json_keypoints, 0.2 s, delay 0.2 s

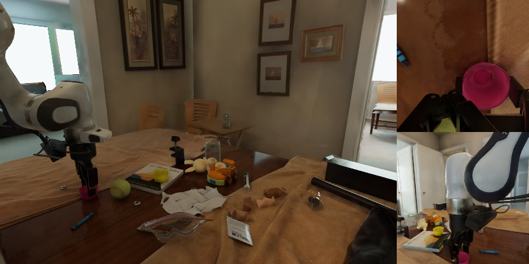R 401 309 30, 0 0 -100, -1 100 0, 58. Camera 207 -453 415, 64 72 -26, 75 -66 -1
{"arm": {"points": [400.4, 308.9, 149.6, 401.0, 270.0, 29.6, 400.2, 348.0, 29.7]}}

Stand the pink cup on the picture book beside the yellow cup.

{"arm": {"points": [400.9, 308.1, 176.9, 401.2, 288.9, 56.9, 401.0, 327.3, 56.9]}}
